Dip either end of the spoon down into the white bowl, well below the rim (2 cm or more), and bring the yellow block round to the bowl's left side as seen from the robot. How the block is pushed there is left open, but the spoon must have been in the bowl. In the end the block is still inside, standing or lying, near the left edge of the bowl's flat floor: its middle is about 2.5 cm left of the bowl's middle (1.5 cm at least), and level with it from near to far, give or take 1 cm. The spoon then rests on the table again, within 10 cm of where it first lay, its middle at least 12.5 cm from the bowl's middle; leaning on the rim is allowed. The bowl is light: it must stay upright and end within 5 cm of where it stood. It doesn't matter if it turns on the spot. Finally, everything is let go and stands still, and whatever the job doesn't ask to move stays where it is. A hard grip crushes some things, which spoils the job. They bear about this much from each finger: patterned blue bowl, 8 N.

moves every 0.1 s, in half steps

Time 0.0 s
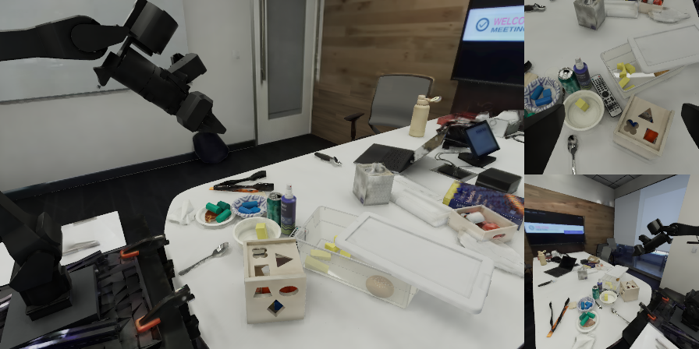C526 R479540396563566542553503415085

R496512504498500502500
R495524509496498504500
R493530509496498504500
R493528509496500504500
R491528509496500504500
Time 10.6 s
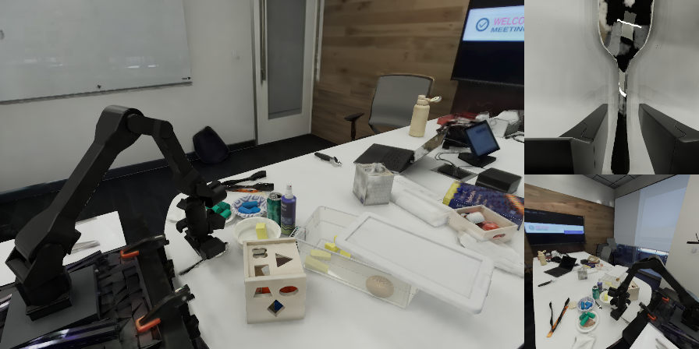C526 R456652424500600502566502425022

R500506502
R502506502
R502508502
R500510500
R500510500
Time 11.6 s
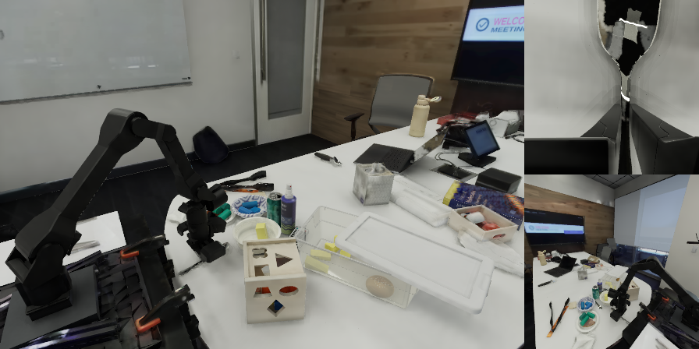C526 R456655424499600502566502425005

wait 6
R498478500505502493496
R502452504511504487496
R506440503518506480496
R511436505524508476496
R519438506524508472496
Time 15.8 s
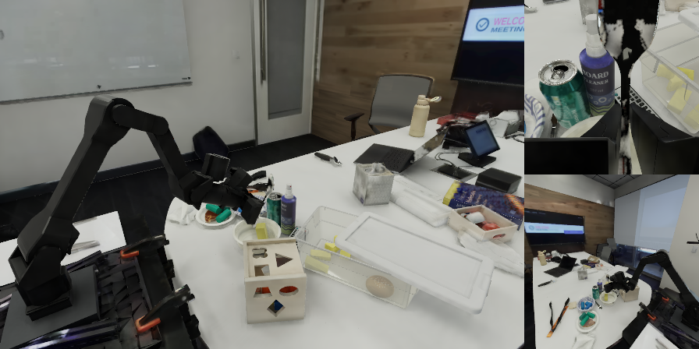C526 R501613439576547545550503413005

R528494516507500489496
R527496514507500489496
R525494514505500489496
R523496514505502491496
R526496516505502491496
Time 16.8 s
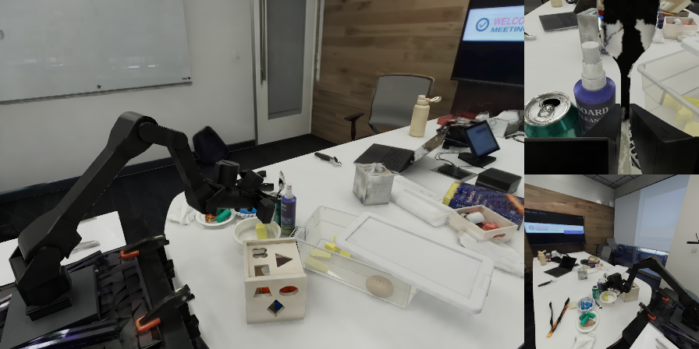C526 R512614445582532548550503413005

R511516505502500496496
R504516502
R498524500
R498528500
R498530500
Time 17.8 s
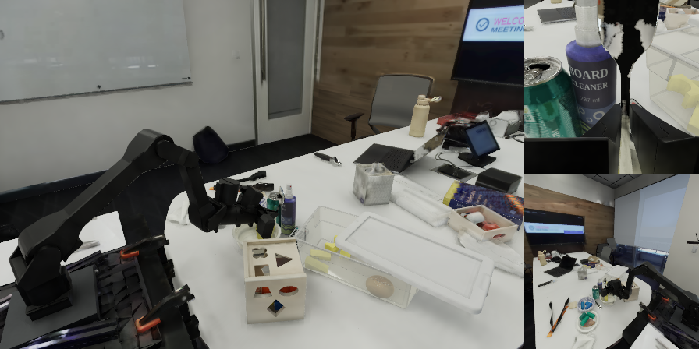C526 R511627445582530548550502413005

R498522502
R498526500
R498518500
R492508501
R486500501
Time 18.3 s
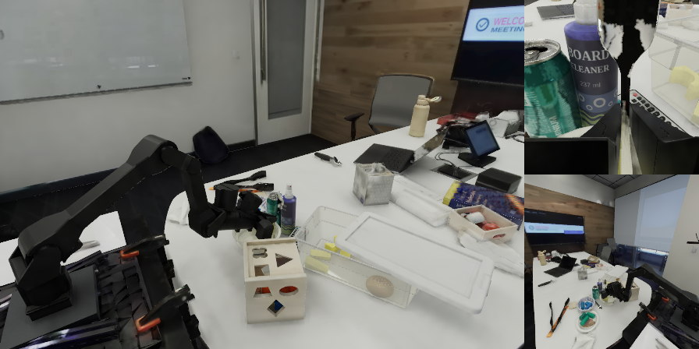C526 R511631445582530548550502413005

R480502500
R478504498
R478500500
R480498500
R480500500
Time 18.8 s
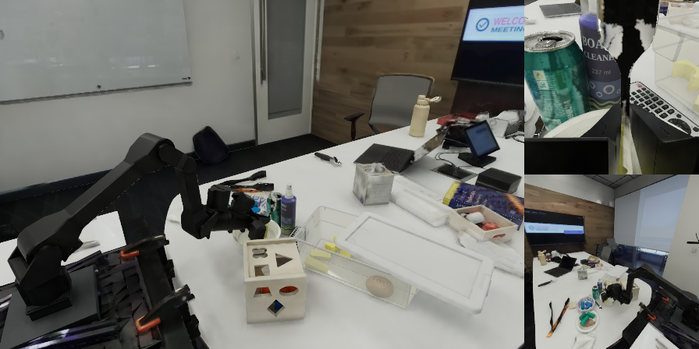C526 R505632445582530548550502413005

R480498500
R484498499
R490498501
R496492500
R498484500
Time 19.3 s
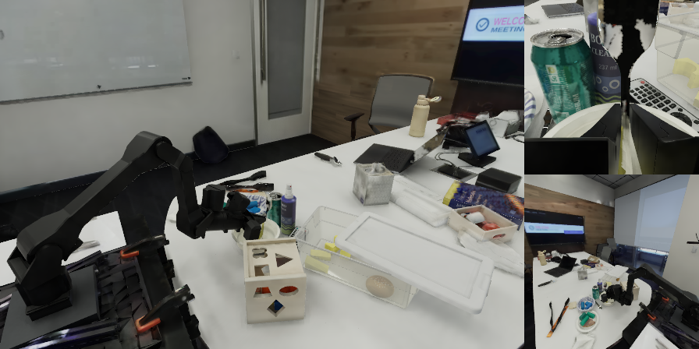C526 R502631445582530548550502413005

R506456501
R514434499
R508414495500500504496
R497406490497500508496
R485444485495500511496
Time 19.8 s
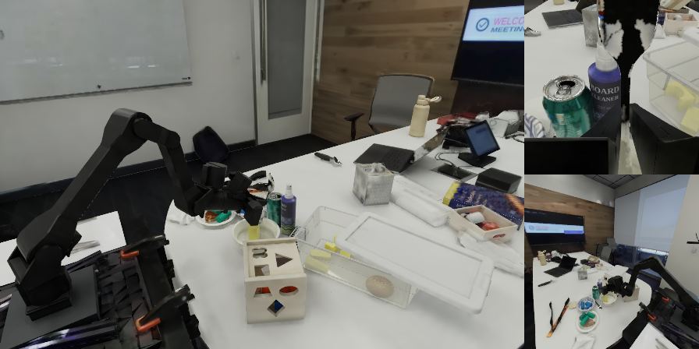C526 R503614444582533547549502413005

R478484482493498513496
R476506482493498513496
R476504482493498513496
R476502482493500513496
R481502486495500511496
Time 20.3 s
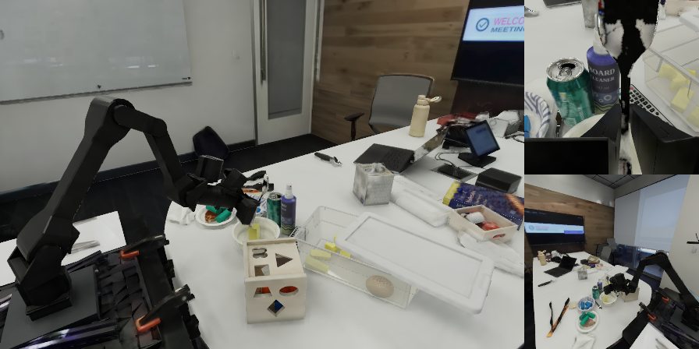C526 R497614439577545545550503413005

R481504486495500511496
R478504484493500511496
R478504484493500511496
R479506486493498511496
R481504488495498511496
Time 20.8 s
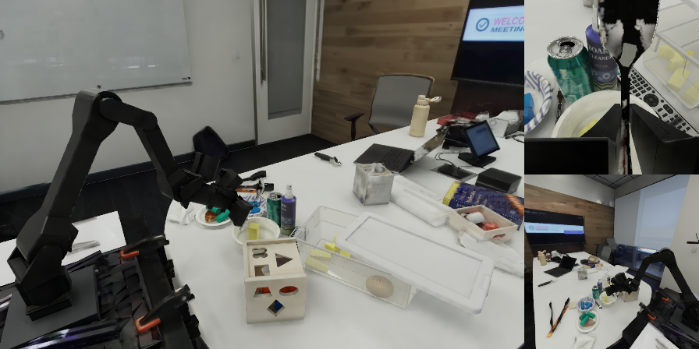C526 R492615436572554543550502413005

R483504488495500509496
R485504489497500508496
R489504493
R491502495498500504496
R491502493496500504496
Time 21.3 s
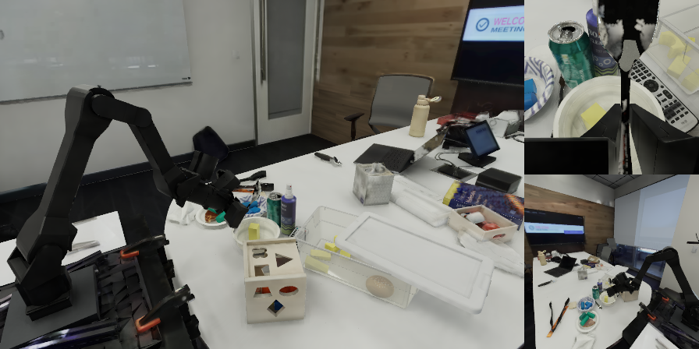C526 R490616434569559542550503414005

R491502491497500506496
R491502491
R491502495498500504496
R491502495498500504496
R493500495498500504496
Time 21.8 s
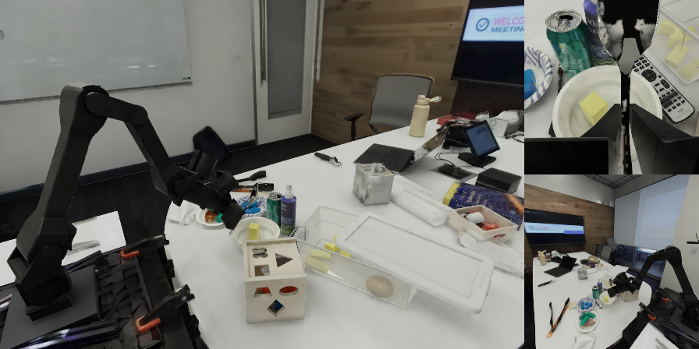C526 R487616432567563541550503413005

R491502495
R493502495498500504496
R491502495496500504496
R492502497
R494502497498500504496
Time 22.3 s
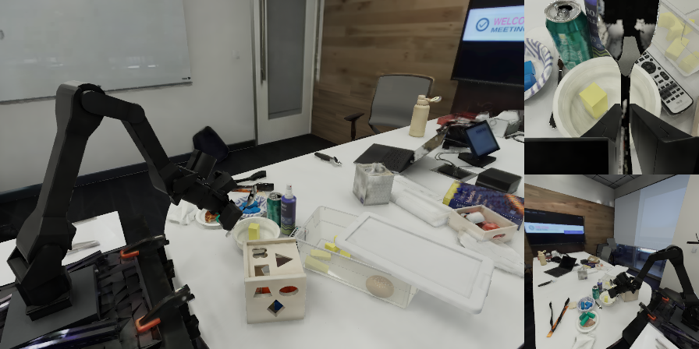C526 R485617431564566539550503414005

R493502495
R493500495498498504496
R493500495
R496500498
hold
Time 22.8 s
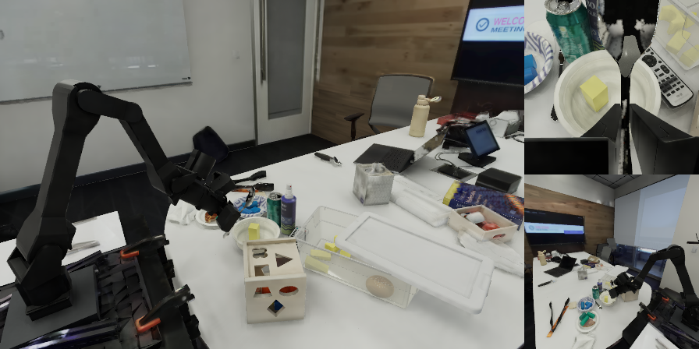C526 R484618430562568539551503414005

hold
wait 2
R490506499496500504496
R480512496493498509496
R473514494493496511496
R473514494495496511496
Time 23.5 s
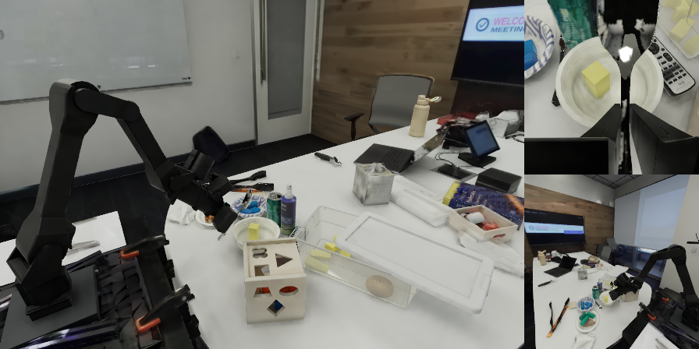C526 R480620429558572537552502415005

R473514494495496511496
R478512496495498511496
R478514496493498509496
R476514496493496509496
R476514496493496511496
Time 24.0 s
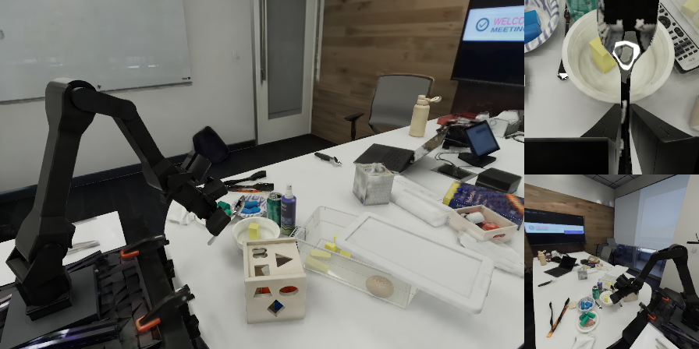C526 R474623428551579535554502416005

R475516494493496511496
R473516494493498511496
R474514496495496511496
R480512496497498508496
R482514496495498509496
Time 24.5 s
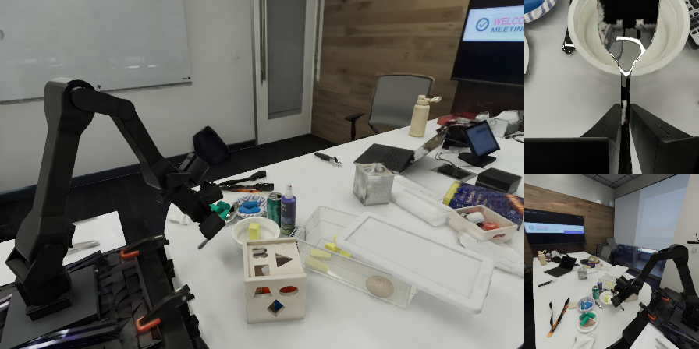C526 R468627427543585532556503417005

R480518496493496511496
R478522496491496513496
R478522496491496513496
R478520496491496513496
R486514497493496509496
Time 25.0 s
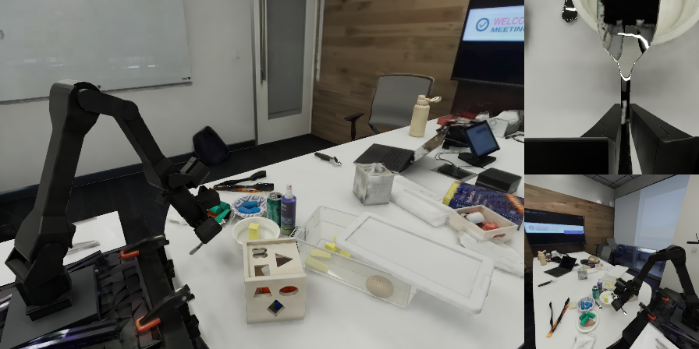C526 R464632426534590527558502419005

R486516499493496509496
R486524495491496511496
R484526497491496513496
R484526495489496513496
R486522497491496513496
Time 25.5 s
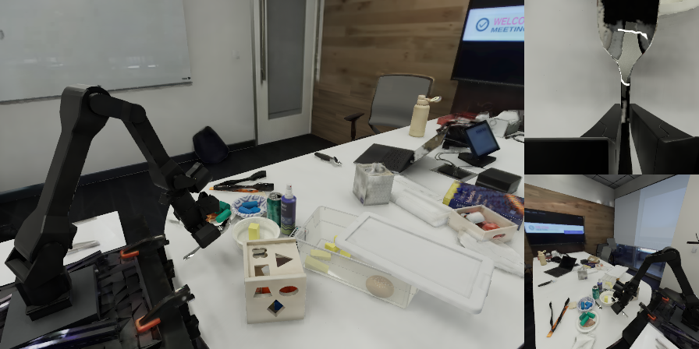C526 R460637425524595521560502420005

R488524499491496513496
R490526497489496513496
R492526497489496513496
R494524497491496511496
R494524497493498511496
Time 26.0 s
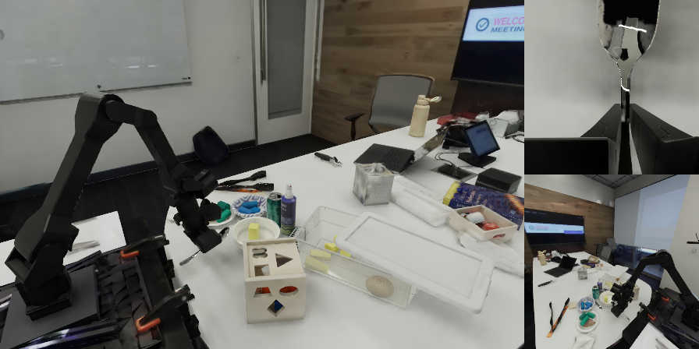C526 R457644424513598513563502422005

R496516498495498507496
R496514500495498507496
R496516498495498507496
R498516498495498507496
R498514498495498507496
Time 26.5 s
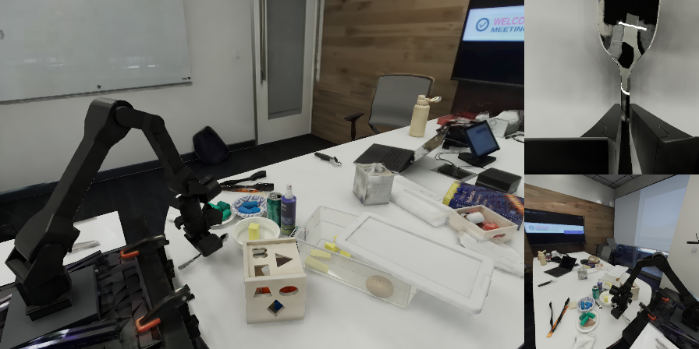C526 R456648424506599508564502423005

R500512500494498505496
R498512500494498505496
R500512498
R500510500498500504496
R500508500496498504496
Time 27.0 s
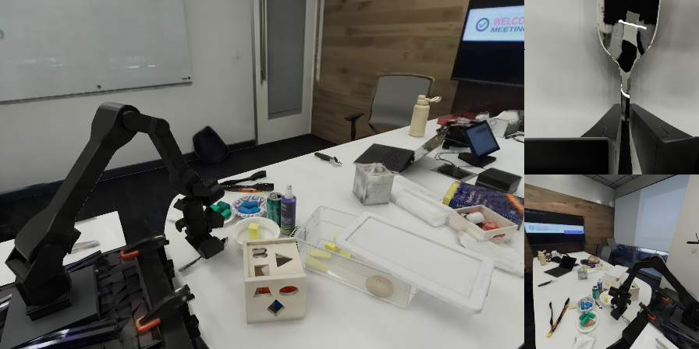C526 R456651424503600505565502424005

R500508500496498504496
R498508500496498504496
R500508502
R498510500
R500510500
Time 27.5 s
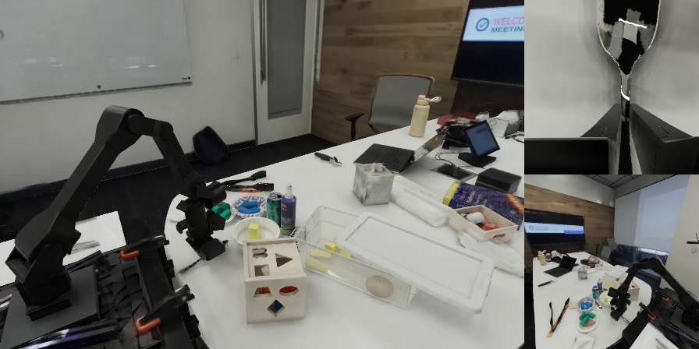C526 R456653424500600503566502425005

R500510500498500502496
R500508500
R500508500
R500506500
hold
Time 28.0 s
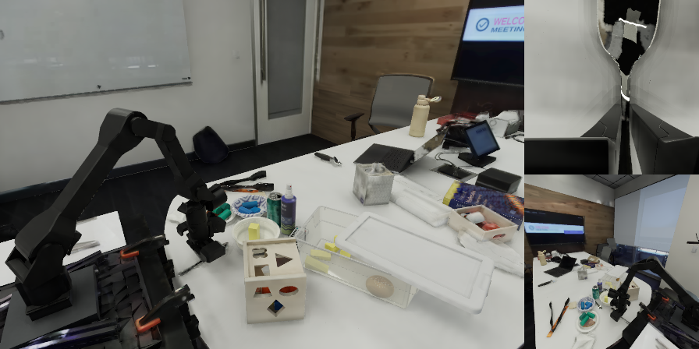C526 R456655423499600502566502425005

hold
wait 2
R500498500500500500514
R500498500500500500513
R500500500500500500512
hold
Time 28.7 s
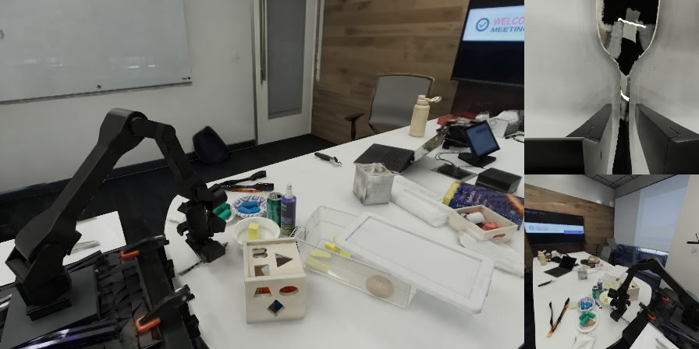C526 R456655424499600502566502425016

hold
hold
hold
R500474500502500498514
R500450500504500496514
R498426498511500487512
